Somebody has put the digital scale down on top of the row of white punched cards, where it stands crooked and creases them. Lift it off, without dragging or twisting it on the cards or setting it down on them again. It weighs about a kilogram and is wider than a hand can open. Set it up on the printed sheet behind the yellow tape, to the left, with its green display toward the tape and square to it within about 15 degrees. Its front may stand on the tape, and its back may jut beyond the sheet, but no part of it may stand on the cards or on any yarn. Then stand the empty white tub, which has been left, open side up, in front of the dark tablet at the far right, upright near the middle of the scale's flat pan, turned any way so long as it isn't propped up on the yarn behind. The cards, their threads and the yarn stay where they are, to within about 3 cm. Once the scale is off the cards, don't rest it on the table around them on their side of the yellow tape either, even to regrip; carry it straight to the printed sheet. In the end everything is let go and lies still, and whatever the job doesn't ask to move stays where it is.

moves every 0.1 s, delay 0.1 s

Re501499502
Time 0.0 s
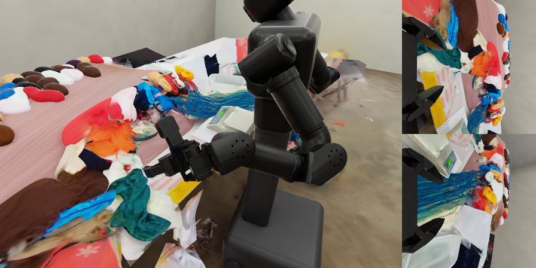C534 R554631599419558503504500600094e642612523 L465634403448558563575495566095e579611381

R501500500501497498500e505495508
R502500499501494495500e511490516
R503499498502491492500e516484525
R503500497502488490500e519478531
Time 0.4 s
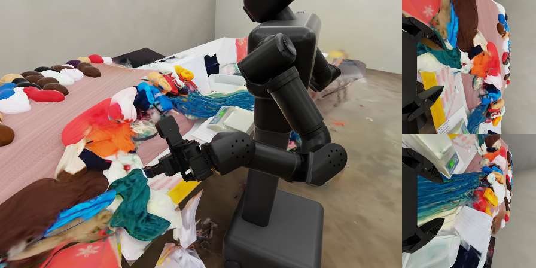C534 R554631599421562500498498600094e645609527 L465634403448558563575495566095e579611381

R504501495502486488500e519472537
R504503493501484487500e518467542
R503504491501482485500e515461547
R503505488500480483500e509457552
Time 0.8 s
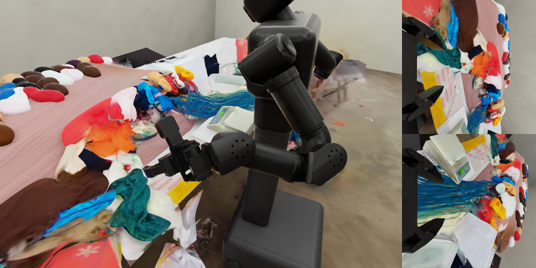C534 R555631597434574486477498597094e651597543 L465634403448558563575495566095e579611381

R502506484499478482500e502454554
R502509481499478481500e493452554
R503511478498477480500e485452553
R504512474497477480500e475455551
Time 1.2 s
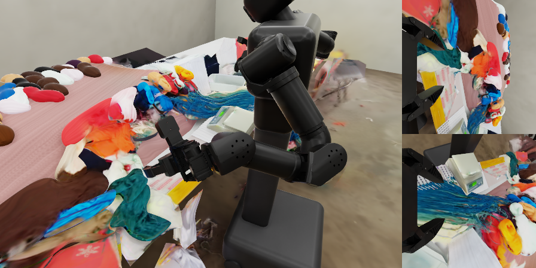C534 R555633590462587469449508586094e651579564 L465634403448558563575495566095e579611381

R504513472496477480500e467459548
R505514469495477480500e460463544
R507515468495478481500e454469539
R509515467494479481500e452476532
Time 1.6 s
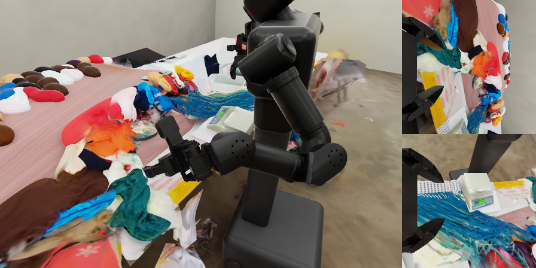C534 R557638578499590457430530565094e637563583 L465634403448558563575495566095e579611381

R509513468494481482500e450482527
R509512470495483484500e452487521
R510510472495484486500e456493515
R509508474495487488500e461497511
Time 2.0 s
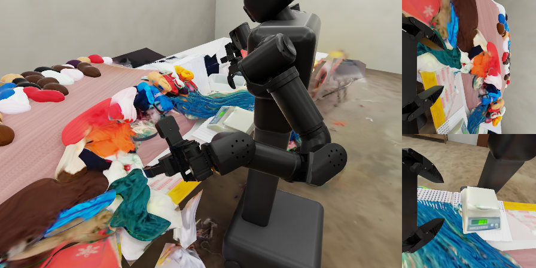C534 R560643565531583454425551542094e618556594 L465634403448558563575495566095e579611381

R508507479496490490500e467498507
R506505486498492493500e476499504
R504503492499495496500e486500502
R503501496e495501501
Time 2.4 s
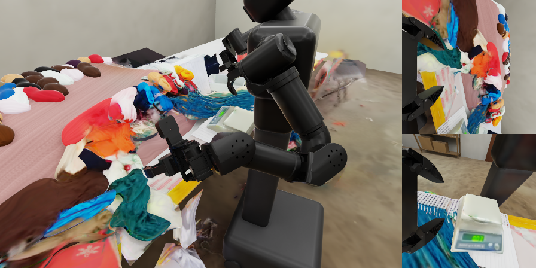C534 R562645558547577456427562529094e606555597 L465634403448558563575495566095e579611381

hold
hold
hold
hold
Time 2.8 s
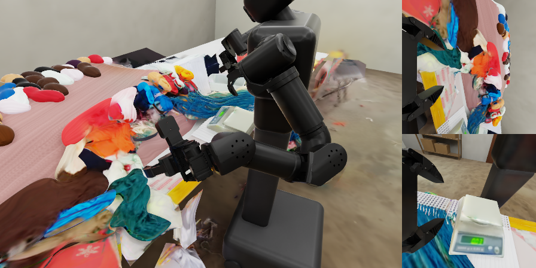C534 R563645557548576456427562528094e605555597 L465634403448558563575495566095e579611381

L500500499e500499498
L498500497498501500500e499496493
L497500493495502500500e497491485
L495499491492504500500e495486477
L493499489490505500500e492481471
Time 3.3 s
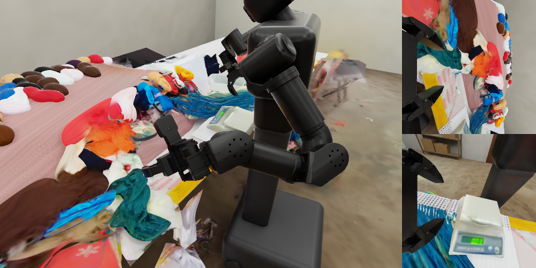C534 R563645557548576456427563528094e605555597 L464634401449561561576498565095e578608377

L491498489489506501500e489476467
L489498490488508500500e485471464
L487498492487509500500e479466461
L485498497486511500500e474461461
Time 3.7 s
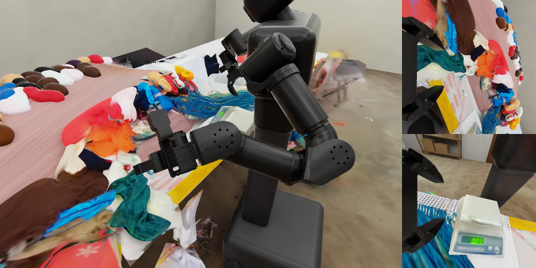C534 R563645557548576456427563528094e605555597 L459633398454569556582509556095e572598364

L485500503486513500500e469458463
L484501510487514500500e462456467
L484505517488515499500e456455472
L485508525488516499500e449455478
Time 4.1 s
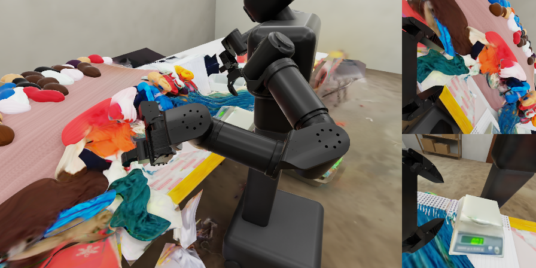C534 R563645557548576456427563528094e605555597 L452632400463579549591519538095e557582350

L488512534489517499500e444458486
L494518543491519498500e439462494
L499523551493519497500e436467503
L506528557495519496500e434474511
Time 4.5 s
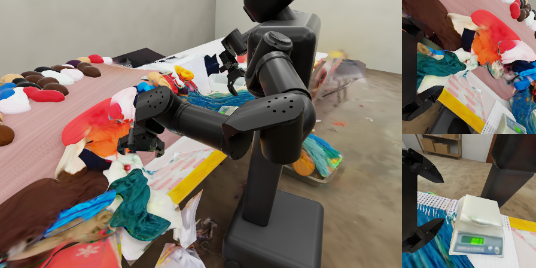C534 R563645557548576456427563528094e605555597 L448637416475585546597522512095e534566346

L515531562497519495500e435481519
L523535565498518494500e437489526
L532537567499518493500e440497532
L541537568501517492500e445505537
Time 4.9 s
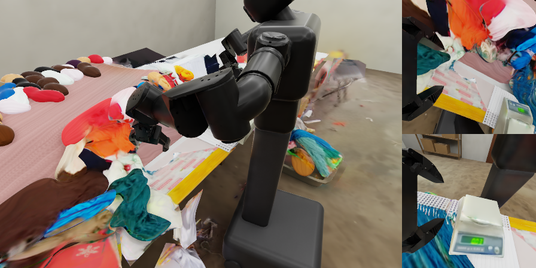C534 R563645557548576456427563528094e605555597 L454649442493588547598516485095e509559354

L548535566502516492500e452510540
L554534562503514492500e458514541
L558531558504513491500e465518541
L559527552504511491500e472521540
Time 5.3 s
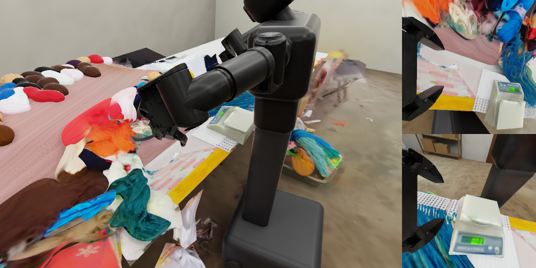C534 R563645557548576456427563528094e605555597 L473662469512586550593507465095e490563370

L558522546503509491500e479522538
L554516541503508492500e484521534
L547512535504507494500e488518530
L539508526503505495500e492515523
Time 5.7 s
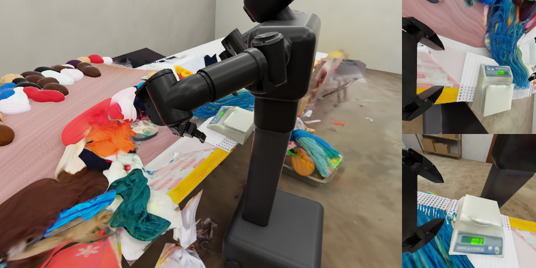C534 R563645557548576456427563528094e605555597 L495670487528581552589499454095e481571384

L530506517502504495500e496512517
L518504510501502497500e498507510
L506502505e499503504
hold
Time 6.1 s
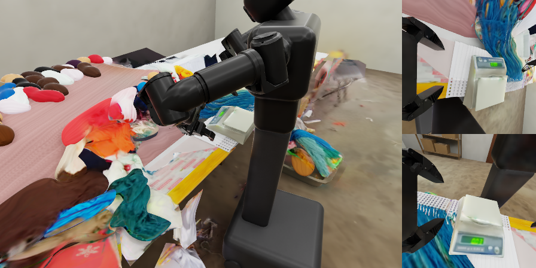C534 R563645557548576456427563528094e605555597 L505672494534578552586496449095e480575391

hold
hold
hold
R500505500500500500460 L506502501498501502500
R500509500500501499460 L511504502497501503500
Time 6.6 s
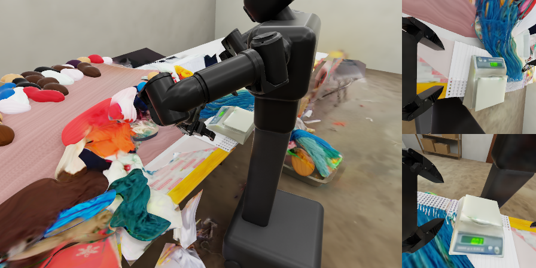C534 R563646557548576456427562528093e605555597 L505672494534579552586496450095e479575391

R500512499500501499460 L516503503497502503500
R500512499500500499460 L515505502496502504500
R501511499500500499460 L515504502496503504500
R501511499501500500460 L514504502497503503500
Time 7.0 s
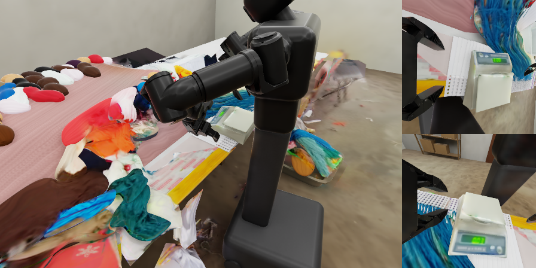C534 R563650557548576456428563529044e603556597 L511674494530583547585498448095e478576396

R501512499501500500462 L513504502497502503500
R501512499500500499475 L515505502496502504500
R501512499500500499489 L517505502496503504500
R500511499 L515504503497503503500
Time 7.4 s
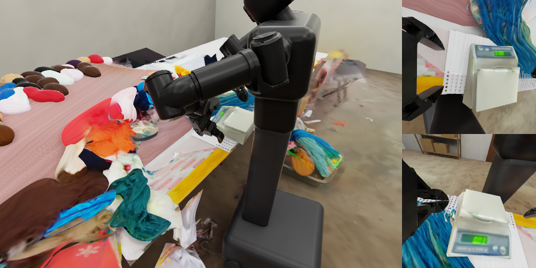C534 R563654557549576457428563530000e600557597 L516677495527587542584500446095e477578402

R501511499 L514504502497502503500
R501512499500500499500 L515504502497502504500
R501513499 L516504503497502504500
R500512499501501499500 L516504503496502503500
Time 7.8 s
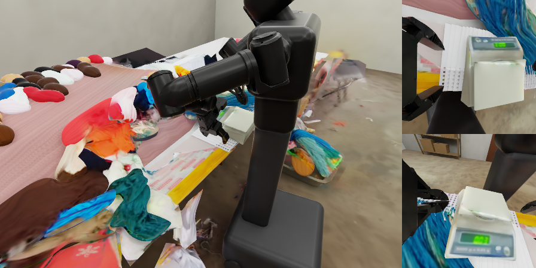C534 R563659556549576457428563530000e598558597 L521679496523590537582502443095e476580409

R501511499 L514504503496502503500
R501511499 L513504503497502503500
R501511499 L513505502497502503500
R501511499 L513505502497502503500
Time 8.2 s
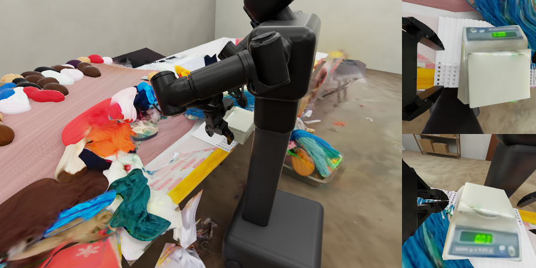C534 R563663556549576457429563531000e595560597 L526681497519593531581503441095e477583417

R501510499 L512504503497502503500
R500509499 L510503502497501503500
R500508499 L509503502498501503500
R500505499 L506502502
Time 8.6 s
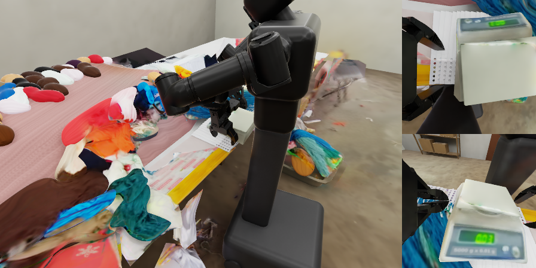C534 R563666556549576457429563531000e593561597 L530682497515595527579505439095e479587424

R500505499 L505504502499501501500
R500506499 L503505502498500501500
R500506499 L505505501498500501500
R500505499 L503505502498500502500
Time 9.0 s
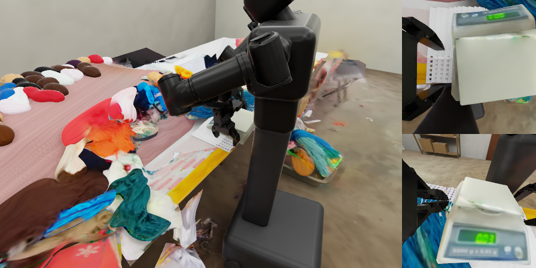C534 R563669556549576457429563531000e592562597 L532684498514596525579505438095e480589428

R500504499 L504504501
R500504499 L503504502499501501500
R500504499 L502504501
R500504499 L502504501499500501500
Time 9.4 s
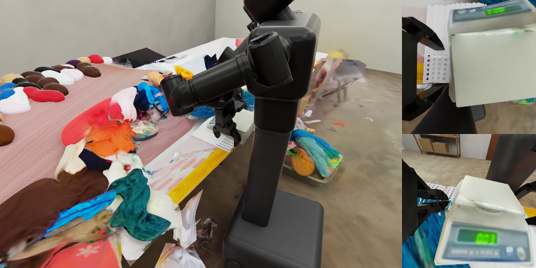C534 R563670555549576457429564531000e591563597 L533685499512597523578505438095e482591431

R499504500 L503504499498500501500
R499503500 L504503500
R500503499 L502503502499500501500
R500503499 L501504501
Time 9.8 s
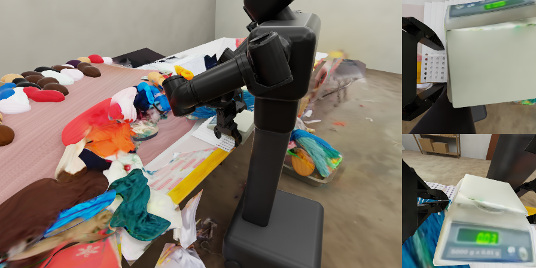C534 R563671555549576457429564531000e590563597 L534687499511597521578505438095e483592433

R500503499 L502503501499500501500
R499503499 L501504501
R499504499 L501504501499500501500
R499504499 L501504502
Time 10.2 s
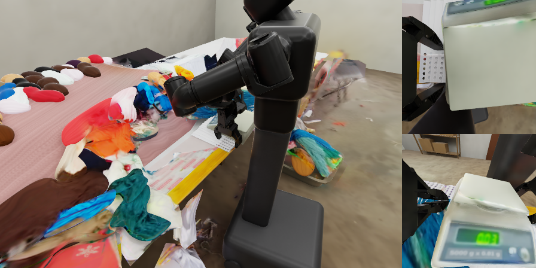C534 R563672555549576457429564531000e590564597 L535688499509598520578505437095e484593434

R499502499 L502504502
L502503502
L502502502
L501502502
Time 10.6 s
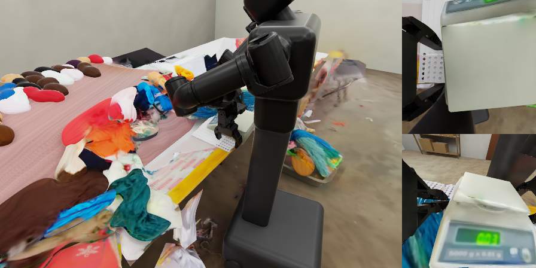C534 R563673555549576457429564531000e589564597 L535688499508598519578505437095e484593435

L502502501
L502502502
L502502502
L502502501
L502502501
L502502501
L502502501
L502502501
L502502501
L502502501
R499500499 L503501503
R499501497 L503500504
R498501497 L504500505
R499501496 L505499506
R499501496 L506499508
R499501496 L506498509
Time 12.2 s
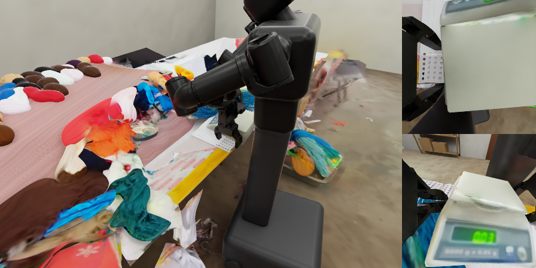C534 R562673554549576457429564531000e588564596 L535688499508598518578505437095e485594436

R499500496 L506498510
R499500496 L506497510
R499499495 L506497509503500499500
R499499495 L506497509503500499500
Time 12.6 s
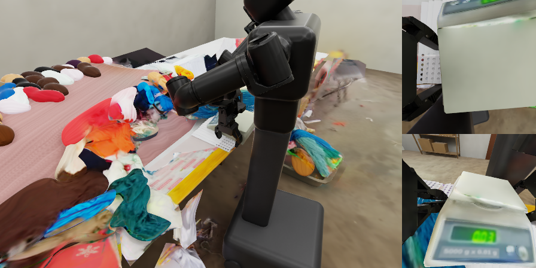C534 R562673554549576458430564532000e587564596 L535688501508598518578505437095e485594437

R498499494 L505497508503500499500
R498499493498499501500 L505497510503500499500
R498499493 L505497510503500499500
R498499493 L505497510503500499500
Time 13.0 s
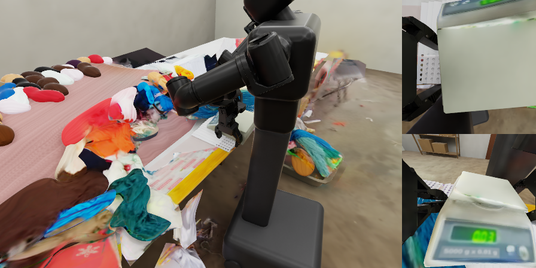C534 R562673554549576458430564532000e587564596 L535688501507598518578506437095e485594437

R498498494 L505497510503500499500
R498498494 L505496510503500499500
R498499493 L505496510503500499500
R498499493 L505497510503500499500
R498498494 L505497510503500499500
R498498494 L505496510503500499500
R498499493 L505496510503500499500
R498499493 L505497510503500499500
R498498494 L505497510503500499500
R498498494 L505496510503500499500
R498499493 L505496510503500499500
R498499493 L505496510503500499500
R498497493 L504494512506500497500
R497496493 L503493515509500496500
R497496493497499501500 L503492515508500496500
R498494493496499501500 L504490516512500494500
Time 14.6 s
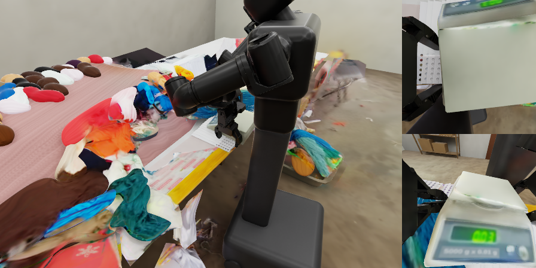C534 R562673554549576458430564532000e588564596 L535688501510597522578506437095e484593434

R498492493496500501500 L504488518516500490500
R499491493496500501500 L505487517518501489500
R499491492496499501500 L504486516517501489500
R499491491496499501500 L505486514516501489500
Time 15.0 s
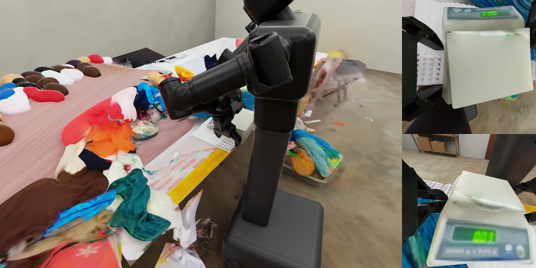C534 R561672554548576456429563531000e589564597 L536686503522590537578506438095e481590423

R499491491496499501500 L505485514516501490500
R499490491496499501500 L506484513515501491500
R499490491496499501500 L506484512514501491500
R499489491496499501500 L505483511510501494500
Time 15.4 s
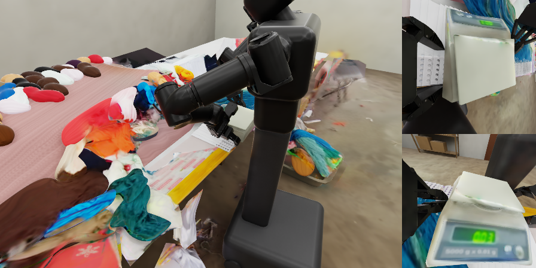C534 R562670554548575455429563531000e591563597 L537684505534579551579506438095e480589412

R499488491497498501500 L505483510506500497500
R499491492497498501500 L504485510504500499500
R499495493 L504486511504501499500
R499496493 L503487511504501499500
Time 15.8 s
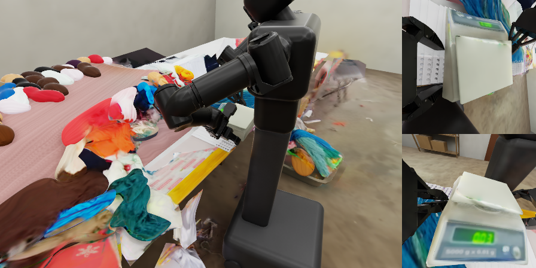C534 R561668554547575454428563529000e592562597 L537683504536576554579505439095e481589408

R499496493 L503487511504501499500
R499497493 L504488511504500499500
R499497493 L504488511504500499500
R499496493 L504488511504501499500
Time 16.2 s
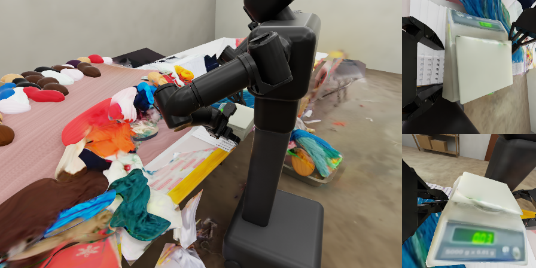C534 R561668554547575454428563529000e592562597 L537683504536576553579505439095e481589408

R500496493 L504488511504501499500
R500496493 L503488511504501499500
R499497493 L503488512504501499500
R499497494 L503488512504500499500
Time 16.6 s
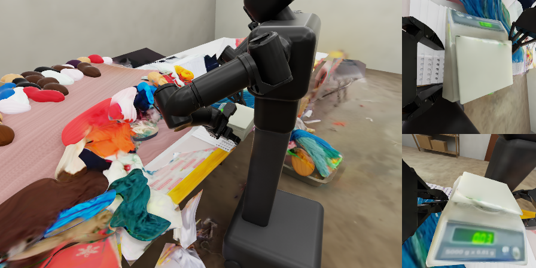C534 R561668554547575454428563529000e592562597 L537683504536576553579505439095e481589408

R499497494 L503488512505500499500
R499497494 L504488512505500500500
R499497493 L504488512504501500500
R500496493 L504488511504501499500
R500496493 L504488511504501499500
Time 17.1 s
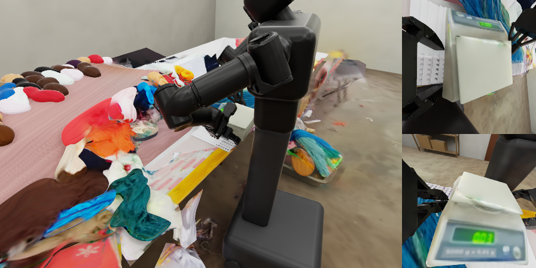C534 R561668554547575454428563529000e592562597 L537683505536576554579506439095e481589408

R500496493 L504488511504501499500
R499497493 L504488511504501499500
R496495489498501500500 L499487508504502499500
R493494485498502500500 L494485504504503498500
R490493482497502501500 L491485502505504498500
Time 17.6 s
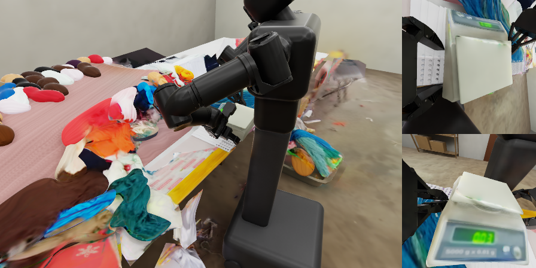C534 R561668553547575453429563530000e592562597 L536682504537576553578505438095e480588408

R490493481497502501500 L492486502504504499500
R494494486 L497487505504503499500
R493494486498501501500 L497486505505503498500
R492494483497502501500 L495486503505504497500
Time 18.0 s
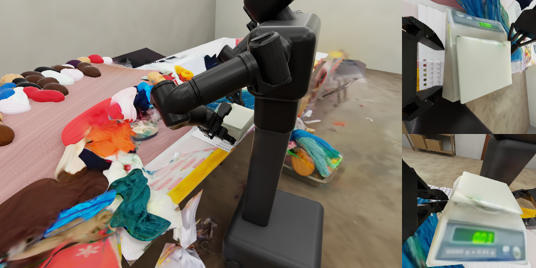C534 R558667549545575451429563533000e590562597 L532681502540576552576505435095e479585404

R490493481497502501500 L492486501505504497500
R490493481497502501500 L493485502506505498500
R490493481497502501500 L493486502506505498500
R490493481497502502500 L494486502505504497500
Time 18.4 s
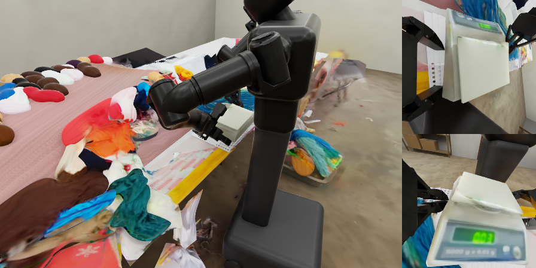C534 R555666545542575449431563535000e589563597 L527679499544573552573505432095e479583401

R490493482497502502500 L495486501505504497500
R490493481497502501500 L494487501505505497500
R489495481497502501500 L494488501504505498500
R488496481497502502500 L494489501504504499500
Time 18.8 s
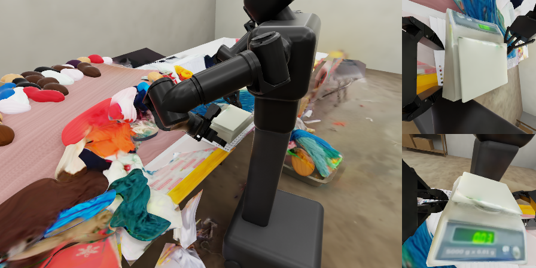C534 R552665541539575446432563538000e587563597 L522679496548572551570505428095e479581398

R489496482497503502500 L495488501504504498500
R489495481497503502500 L495488501504505498500
R488495481498502502500 L494488502504505498500
R488495481497502501500 L495489501504505498500
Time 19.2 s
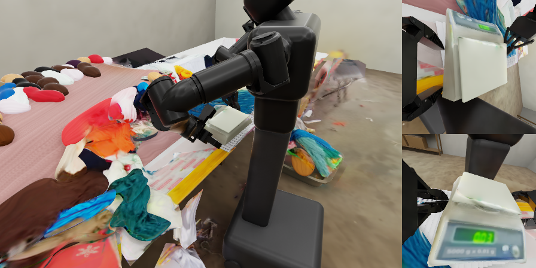C534 R549665536535575444433562541000e585564596 L517678493550571549566505425095e479580397

R488495481497502502500 L495490501504505499500
R488495481497502502500 L495489501504505499500
R488495481498502502500 L496489501503505499500
R488495482498502502500 L497490501503504498500
